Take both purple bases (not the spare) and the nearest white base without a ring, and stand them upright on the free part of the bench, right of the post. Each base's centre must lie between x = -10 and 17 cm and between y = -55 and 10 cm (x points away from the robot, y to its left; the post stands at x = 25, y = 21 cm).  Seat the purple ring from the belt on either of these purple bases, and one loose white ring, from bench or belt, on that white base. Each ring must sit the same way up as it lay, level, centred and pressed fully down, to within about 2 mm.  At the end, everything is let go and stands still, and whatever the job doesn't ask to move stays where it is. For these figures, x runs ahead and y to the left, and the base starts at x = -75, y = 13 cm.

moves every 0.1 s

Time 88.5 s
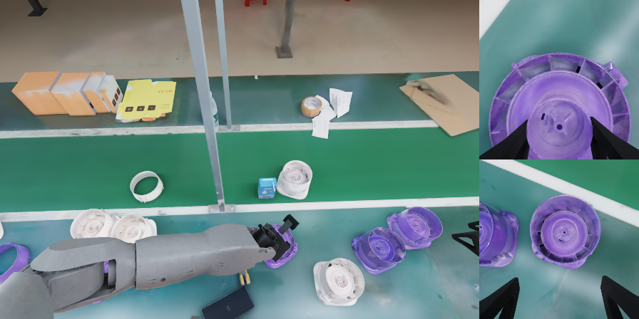C554 R670678311476585548590501543070e679552212 L535713313532591528565501424052e421625266 E500555

L499501500500500500521
L500501500500500500515
hold
hold
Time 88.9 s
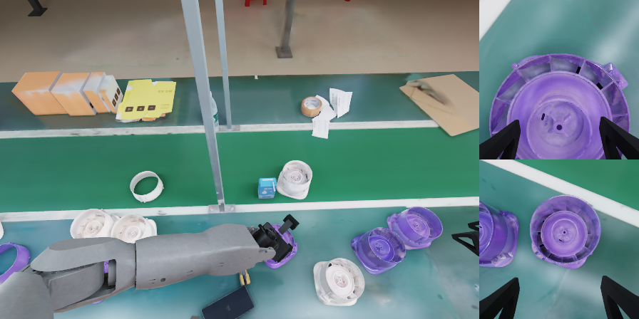C554 R670678311476585548590501543070e679552212 L535713313532590528565501424069e421625266 E500555

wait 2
L499487500
L500474500
L501467496
L499466500
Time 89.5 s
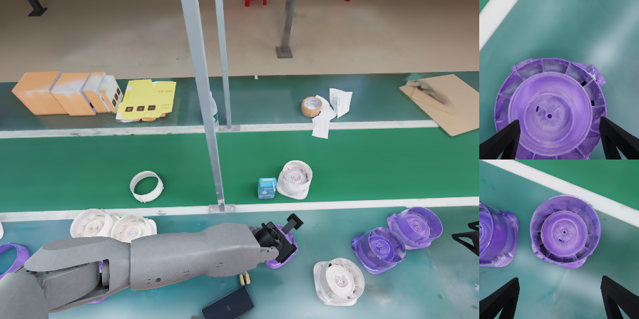C554 R670678311476585548590501543070e679552212 L537704311533590527564500423069e419624266 E500555

L502470493501500499500
L507475483502502497500
L511478477502503497500e493496501
L511480475502503497500e495496502
